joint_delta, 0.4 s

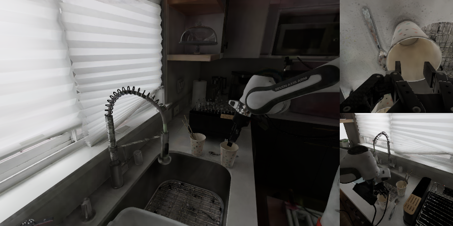R joints -16 -28 -22 -151 1 138 -40, 366 -244 131, 26 1 -97, -4 100 0, 35. Camera 329 527 558, 40 -84 -36, -90 -43 0

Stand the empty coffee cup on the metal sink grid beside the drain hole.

R509514492474507548496500
